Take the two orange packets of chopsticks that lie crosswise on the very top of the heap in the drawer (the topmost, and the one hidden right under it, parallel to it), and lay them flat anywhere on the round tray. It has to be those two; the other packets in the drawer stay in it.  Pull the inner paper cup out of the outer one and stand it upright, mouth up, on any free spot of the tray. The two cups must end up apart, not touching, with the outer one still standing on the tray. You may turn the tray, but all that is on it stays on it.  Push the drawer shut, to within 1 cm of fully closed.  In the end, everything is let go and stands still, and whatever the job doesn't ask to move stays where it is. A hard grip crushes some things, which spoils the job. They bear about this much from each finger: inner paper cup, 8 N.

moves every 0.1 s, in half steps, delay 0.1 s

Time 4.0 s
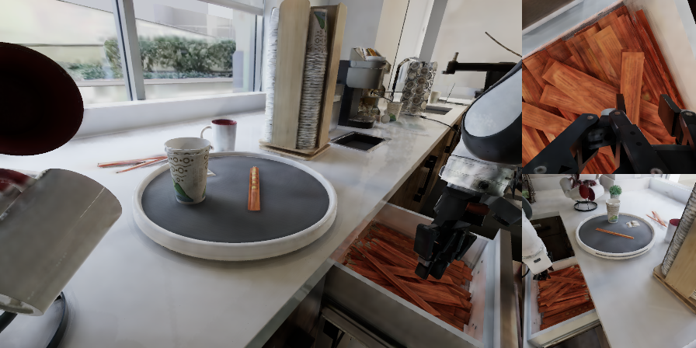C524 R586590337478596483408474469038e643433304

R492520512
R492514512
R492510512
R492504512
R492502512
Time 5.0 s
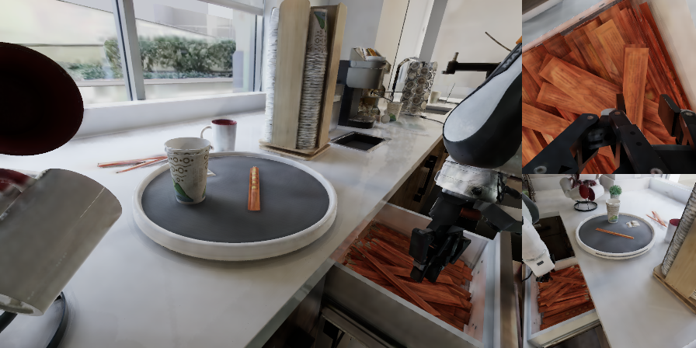C524 R585593338478596484409474469038e637434306

hold
hold
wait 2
R498516499500502500500
R495530497
R495536497
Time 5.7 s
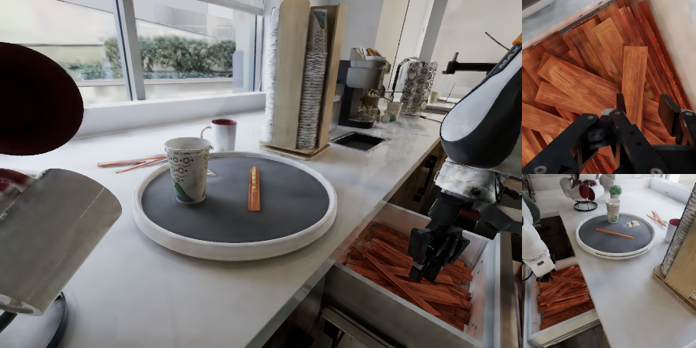C524 R585594338477596484409473470038e636435307

R494540499
R494538499
R492534498
R492530498
R494520499
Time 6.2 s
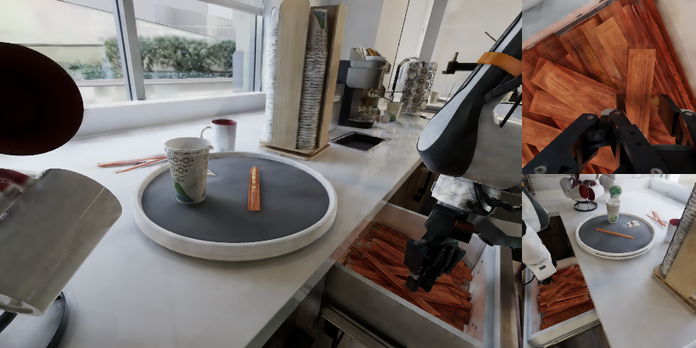C524 R584600338477596484408473471038e627437309

R494518499
R493516497
R493518497
R493514497
R495510497
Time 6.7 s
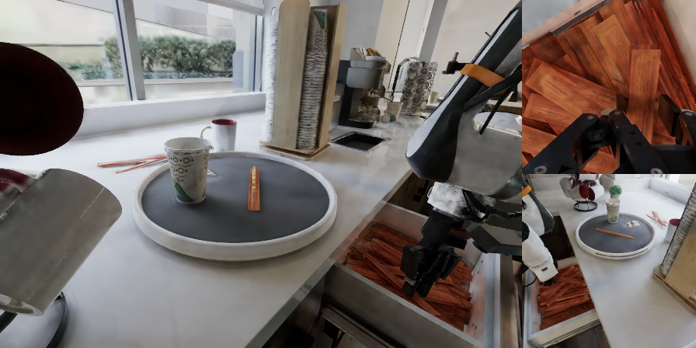C524 R583603338477596484408473470038e622439310

R496506498
R497502497
hold
hold
hold
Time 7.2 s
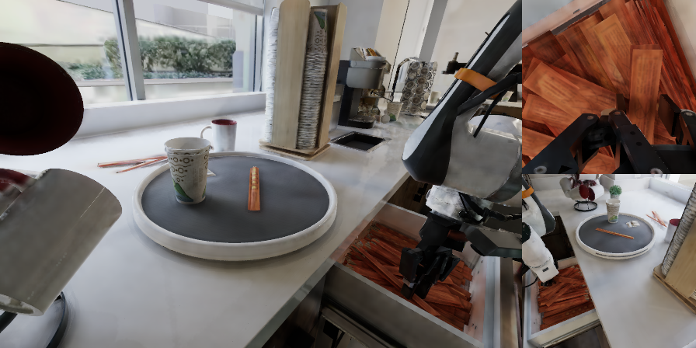C524 R583604338478596484408474470038e621440311

hold
hold
hold
hold
R501500503500502500462
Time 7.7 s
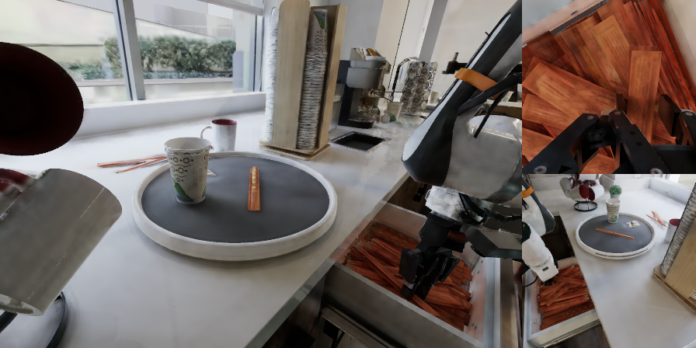C524 R583604337478596484408474469038e621440311

R501500503500502500462
R501500503500502500464
R501500503500502500474
R499500502500500500479
R499498502502500501479
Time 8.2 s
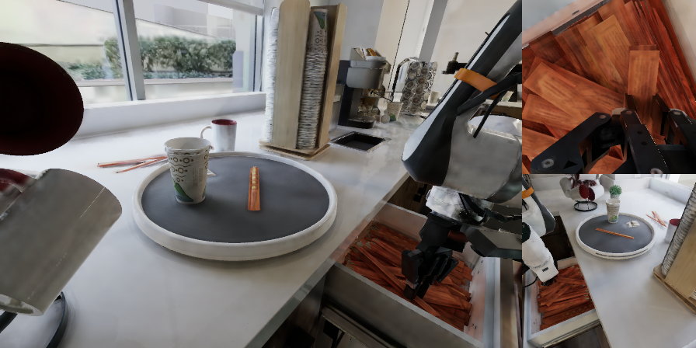C524 R583604337478596484408474470021e621440311

R499498502502500501479
hold
R499480502501502498490
R500460500502504496490
R502450501503516488490
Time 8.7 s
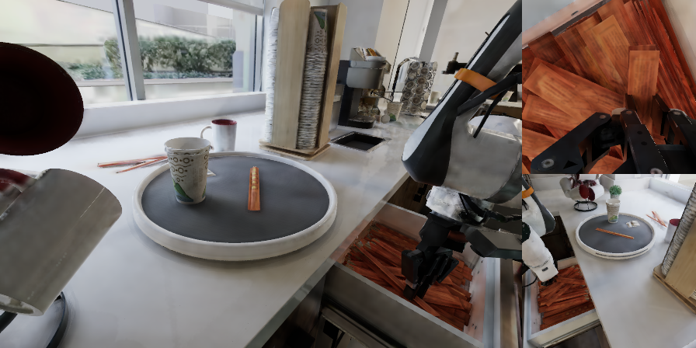C524 R583604337478596485408474471021e621440311

R503440499508528484490
R504438500512538479490
R507440494513544477490
R509444486510544478490
R516450479508546477490e594476468
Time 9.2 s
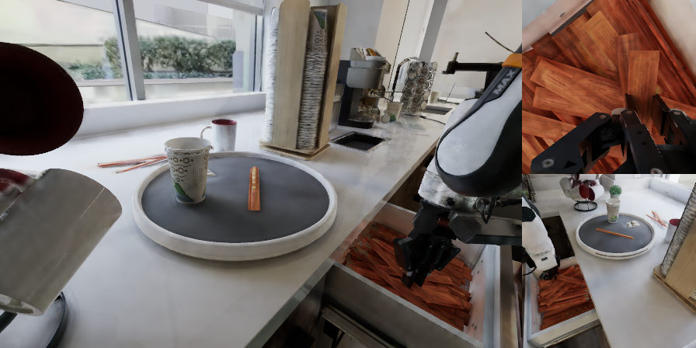C524 R582598340488599490403486482021e628437308

R522456481507542479490e582480470
R524462480505538480490e572484469
R526470481502526486490
R525478483501516489490
R525486485499508493490
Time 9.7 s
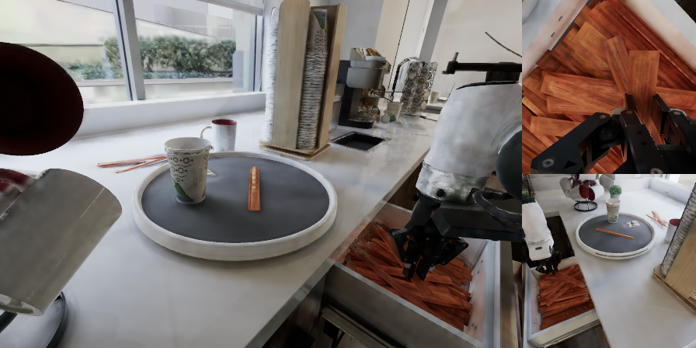C524 R581593339497600497400497503021e637435305

R524490482498504495490
R524492482498502495490
R524492482498502495490
R517490486
R511490490
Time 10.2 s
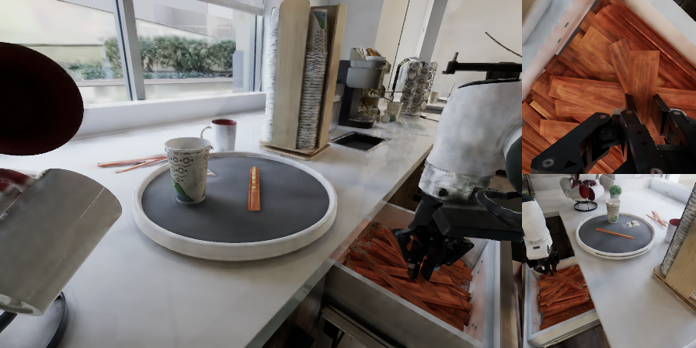C524 R583592338499600497400499506021e639434304

R506492496
hold
hold
R499504502
R497504501
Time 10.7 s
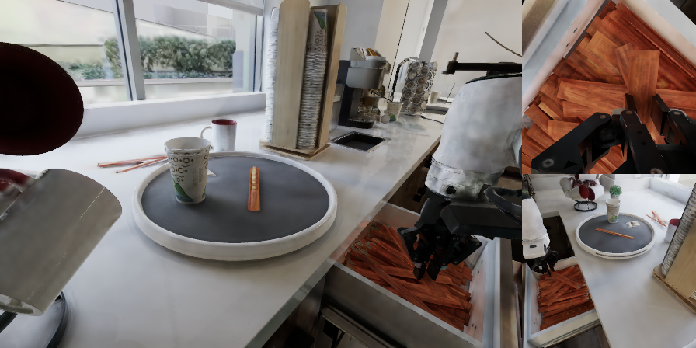C524 R584590337499600497400500506021e642433302

R497504501
R497504501
R497504501
R497504501
R497504501
R497504501
R497480501
R497454501
R497412503
R496372505
R491344505
R489330506
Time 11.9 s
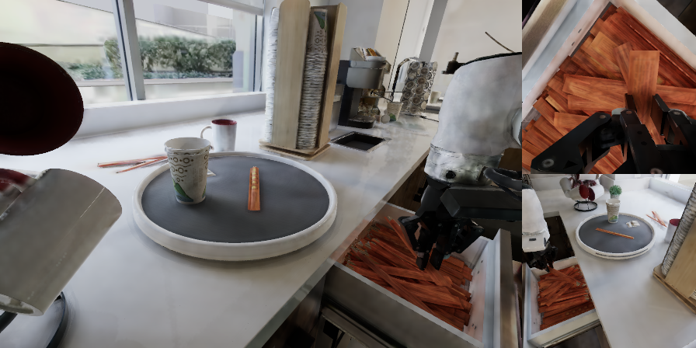C524 R584582337502600495400502506021e650433297

R464344516504498506490
R439364527505498504490
R422412535503496503490
R412452539
R406484540499496497490
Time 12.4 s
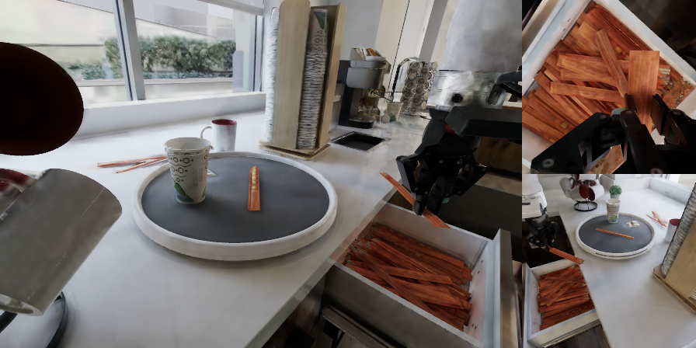C524 R575557342498600498400498504021e665435288

R402504541498496495490
R397512543498494495490
R392516543497494497490
R389514544499494497490
R387514545
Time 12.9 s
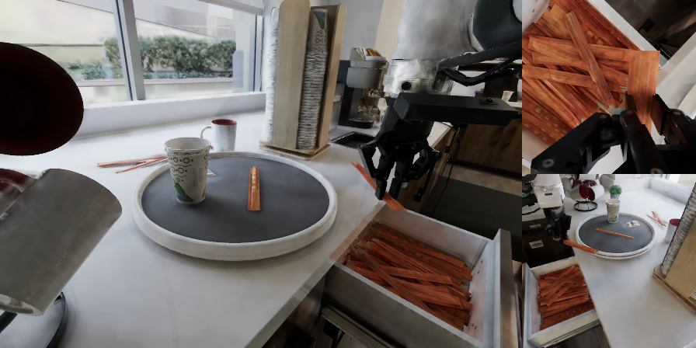C524 R561555349499600499400499502021e651433296

R387512545
R387512545500496500490
R388512543500494500490
R389512541
R389512539499494497490
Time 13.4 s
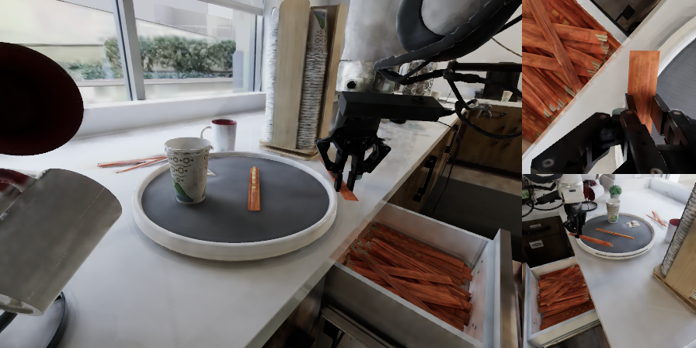C524 R544556357499600500400499499021e636435305

R389512539499494497490
R388512538499494497490
R390518537499494497490
R399522533
R410526529
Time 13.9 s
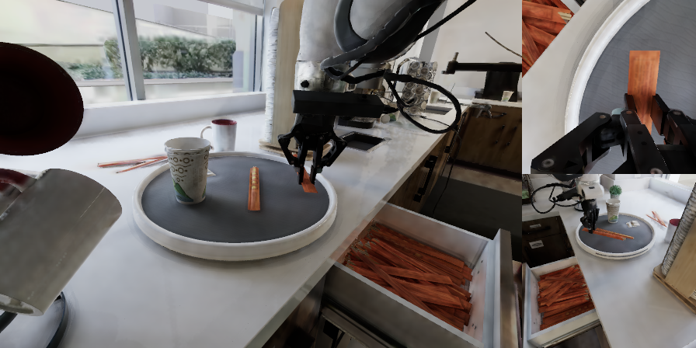C524 R527557365499600500400499497021e623440313

R426524521
R447530511
R463532503
R476534495
R480530495
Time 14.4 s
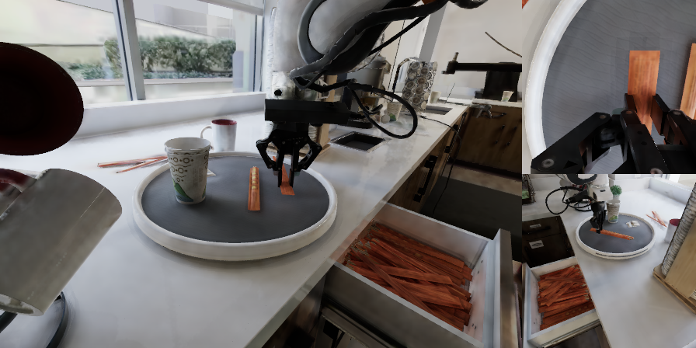C524 R519562369500600500400500496021e614445318

R480526495
R480520495
R480520495
R479520497
R479524497
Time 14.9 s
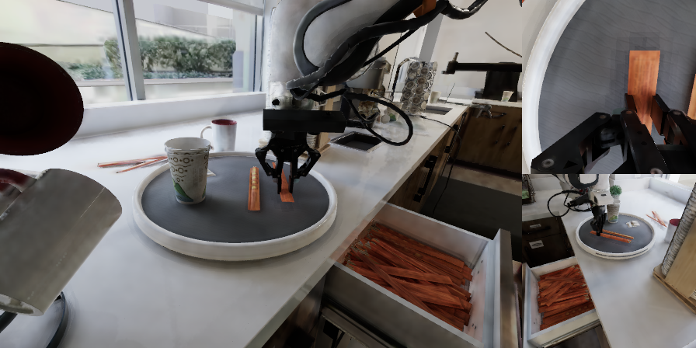C524 R519565369502600499400502496021e612446319

R480520495
R480516495
R480512495
R480508495
R480506495
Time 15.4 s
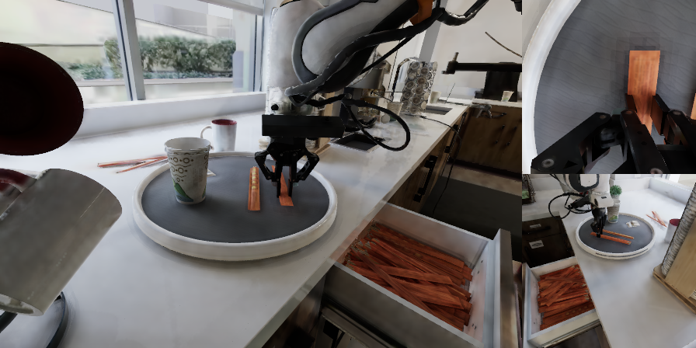C524 R519567369502600499400502496021e611447320

R480506495
R485506495
R489504499
R495502502
R500500504
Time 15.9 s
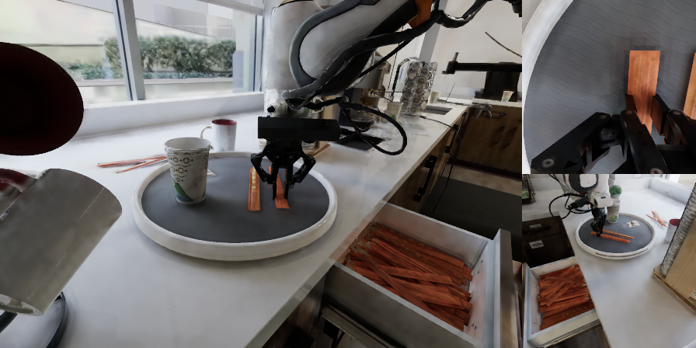C524 R516568368500600500400500495021e610447320

R502500505
hold
hold
hold
hold
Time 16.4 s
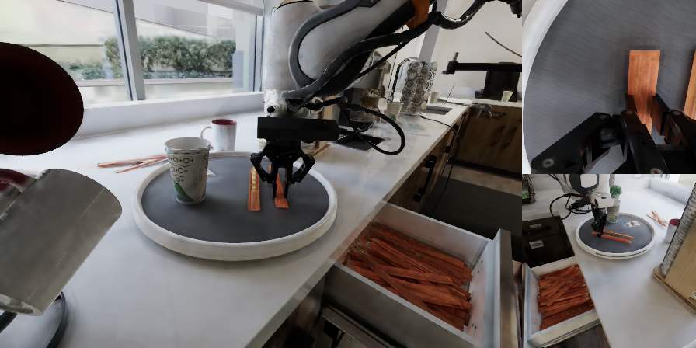C524 R516568369500600500400500496021e610448320

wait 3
R501498498500498500517
R501498498500498500517
R501498498500498500517
R501498498500498500510
R505472498
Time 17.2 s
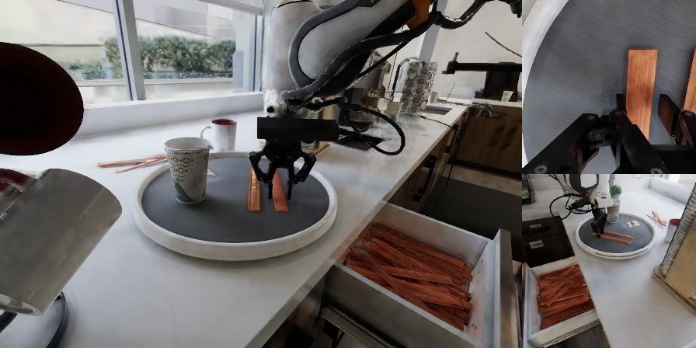C524 R516568368500600500400500495038e610447319

R511444496
R536436484500492500500
R567434469498488499500
R592442459496486498500
R611462450495486497500
